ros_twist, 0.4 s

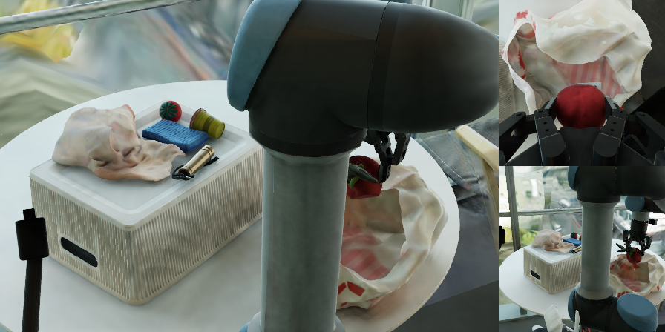R 463 -109 218, -5 7 -100, -72 -69 -1, 60. Camera -566 323 939, 82 -19 -55, -23 -97 0

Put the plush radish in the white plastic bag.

twist: {linear: {x: 0.057, y: -0.026, z: -0.184}, angular: {x: -0.57, y: -0.56, z: 0.00}}
gripper: {position: 0.020}
